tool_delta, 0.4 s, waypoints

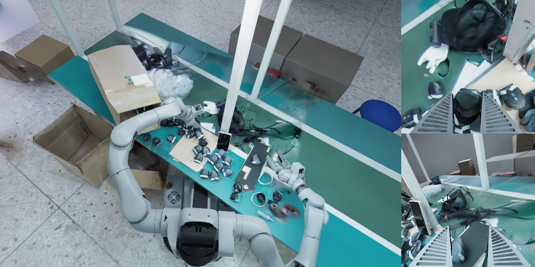R 434 1190 570, -30 38 88, 95 24 22, 67. L -3 1212 822, 32 89 33, 33 22 -92, 50. Camera 1347, 1 85 52, 100 -2 0

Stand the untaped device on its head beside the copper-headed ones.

R500500500500501499502 L450543430499480551497
